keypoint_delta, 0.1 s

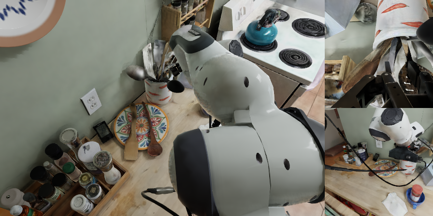R 56 614 669, -45 70 56, -74 7 -67, 32. Camera 866, 0 81 59, 100 0 0

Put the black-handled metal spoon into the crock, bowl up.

R521437457518524482509521474
